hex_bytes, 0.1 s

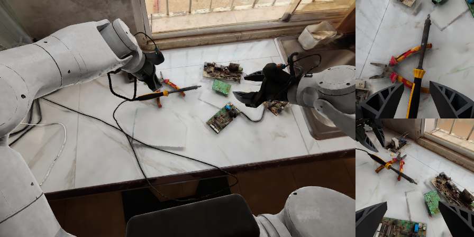R 208 540 332, -60 64 48, 62 0 78, 69. L -74 619 399, 34 93 16, 42 0 -91, 45. Camera 733, 0 92 38, 100 0 0

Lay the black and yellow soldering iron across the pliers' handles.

8008008008008008003908008008008008008007E5
